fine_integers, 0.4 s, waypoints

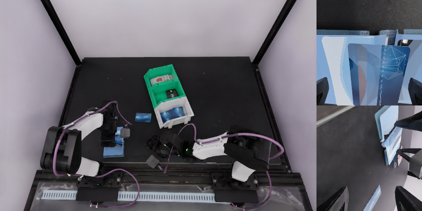R 147 79 69, 28 76 -59, 20 55 81, 50. L 203 271 30, 1 0 -100, -100 -7 -1, 86. Camera -170 11 970, 51 3 -86, 2 -100 -2
14708,7902,6877,4651,26215,13384,4970,20251,27088,3005,-22884,21432,-185,8639

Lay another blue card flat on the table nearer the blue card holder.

15665,8443,9128,5005,25296,14219,4958,20358,27168,3125,-22799,21410,-113,8680
